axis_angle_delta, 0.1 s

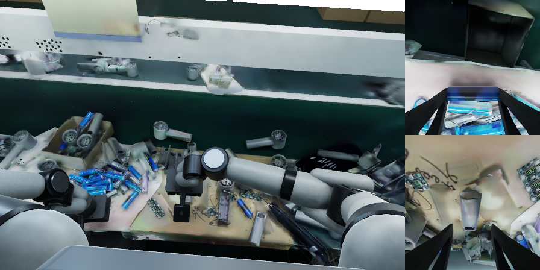R 385 74 65, 25 1 -97, -4 100 0, 49. L 295 333 20, 16 3 -99, -18 98 0, 63. Camera -24 10 758, 68 3 -73, 8 -100 3

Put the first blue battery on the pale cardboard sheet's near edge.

right position: 0.2 -0.1 -0.8; rotation: 0.11 -0.55 -0.83 0.9; gripper: 5.0
left position: 0.3 -0.1 -0.1; rotation: 0.18 -0.94 0.28 0.2; gripper: 7.8
